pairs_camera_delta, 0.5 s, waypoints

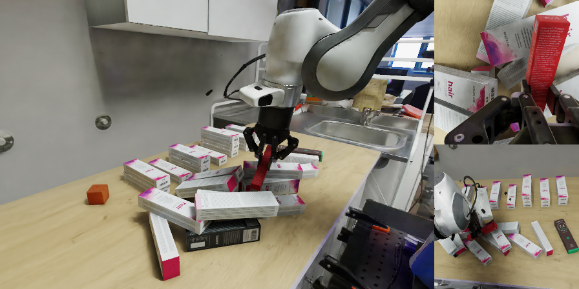R 124 50 602, -7 87 49, 92 25 -30, 22. Camera 365, 2 -94 -35

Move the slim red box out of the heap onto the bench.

position x=-62 y=-23 z=-171 rotation rx=-10.9 ry=+6.3 rz=+5.9 grip=-22
